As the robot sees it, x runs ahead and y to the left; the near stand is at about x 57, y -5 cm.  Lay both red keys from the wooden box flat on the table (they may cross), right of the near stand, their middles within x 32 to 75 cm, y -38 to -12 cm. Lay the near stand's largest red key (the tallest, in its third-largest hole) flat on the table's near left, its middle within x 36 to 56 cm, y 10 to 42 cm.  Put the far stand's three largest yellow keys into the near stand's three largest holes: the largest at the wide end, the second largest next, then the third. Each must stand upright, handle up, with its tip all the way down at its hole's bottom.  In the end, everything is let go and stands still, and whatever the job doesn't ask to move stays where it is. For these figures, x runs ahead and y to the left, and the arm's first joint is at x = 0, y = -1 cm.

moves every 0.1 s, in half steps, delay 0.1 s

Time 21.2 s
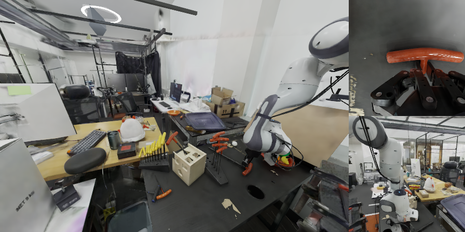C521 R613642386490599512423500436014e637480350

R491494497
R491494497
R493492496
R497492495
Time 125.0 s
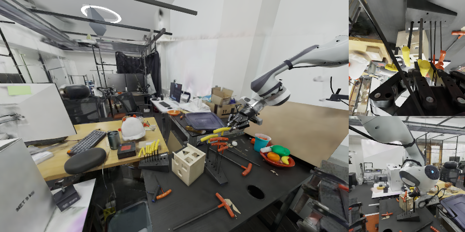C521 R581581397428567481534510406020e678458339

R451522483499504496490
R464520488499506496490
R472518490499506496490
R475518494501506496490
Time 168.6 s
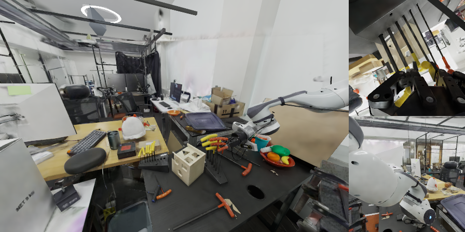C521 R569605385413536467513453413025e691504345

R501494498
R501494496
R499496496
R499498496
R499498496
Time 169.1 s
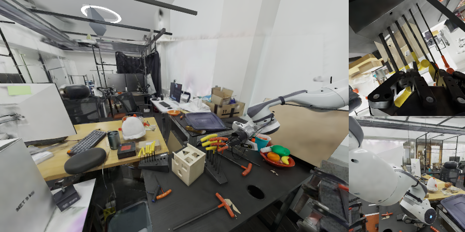C521 R569604385413536467514454413025e691503345

R497500495
hold
hold
hold
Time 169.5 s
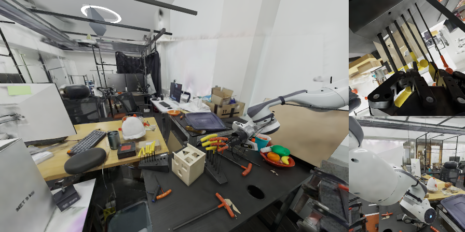C521 R569604384413536466515453413025e691503345

hold
hold
hold
R515502505
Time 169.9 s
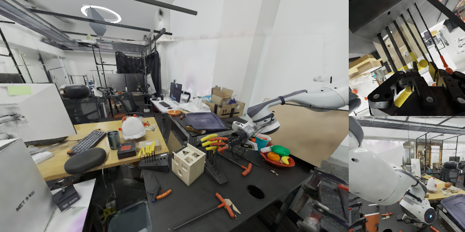C521 R569604384413536466514453413025e691503345

R532502506
R550500508
R568496510
R583482509499500502540
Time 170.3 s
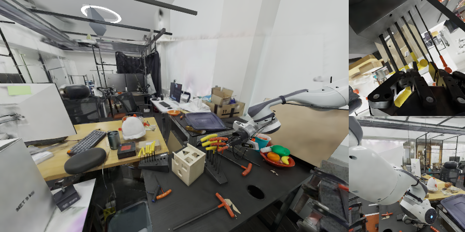C521 R572604385413537466514453413025e693501345

R592468510501500503540
R571472503502498501540e532464479
R568460500502498501540e531452477
R566448497502496501540
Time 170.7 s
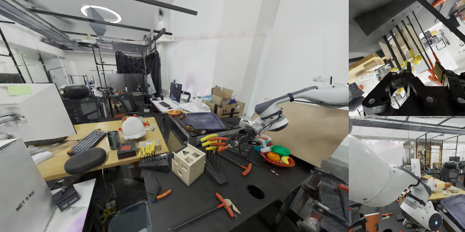C521 R583600388413537467513452413050e698497341

R572432499502496501532
R577418503501498503523
R557434500501500503514
R534454499501502504506
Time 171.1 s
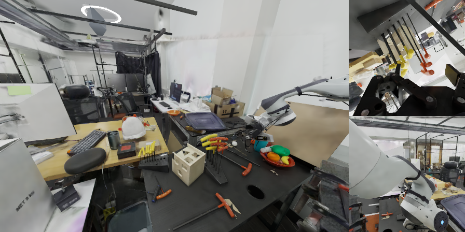C521 R594592389414538466514453413084e702490338

R510476495
R496486494498502506500
R491490497498502506500
R494490500500504506500
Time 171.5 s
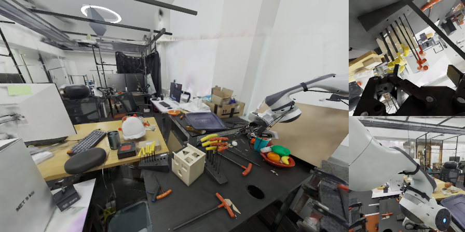C521 R597589388415539465514453413086e703485336

R497492503500504506500
R499494504
R501496504
R501498503
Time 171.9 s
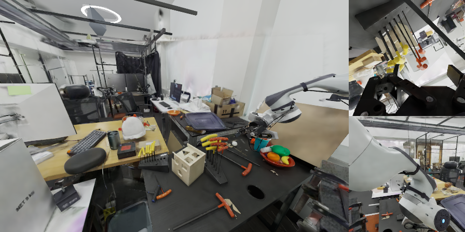C521 R596588388414537466514452413086e704485336

hold
hold
hold
R495502503
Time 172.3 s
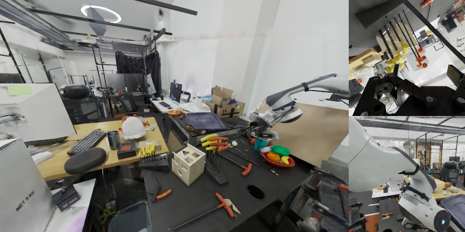C521 R597588388413537466514453413086e704485336

R497502503
R497502503
R499502504
R501502504
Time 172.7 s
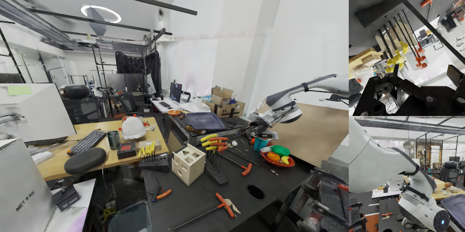C521 R596588388413536466514453413086e704486336

R501502504
R501502504
R501502504
R501502504
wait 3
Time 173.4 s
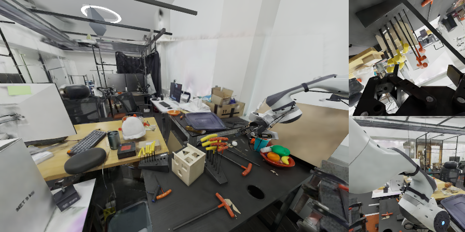C521 R596588389413536467514453413086e704486336

hold
hold
hold
hold
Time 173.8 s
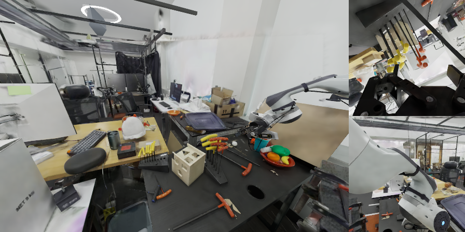C521 R596588389413536467514453413086e704486336

hold
hold
hold
hold
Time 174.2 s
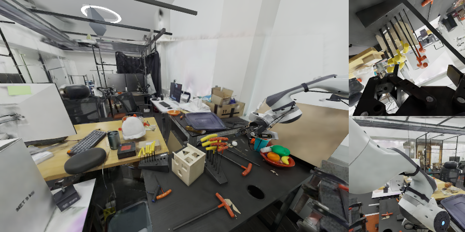C521 R596588389413536467514453413086e704486336

hold
hold
hold
hold
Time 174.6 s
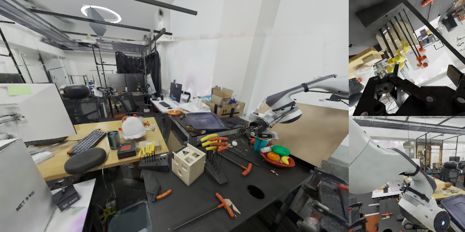C521 R596588389413536467514453413086e704486336

done
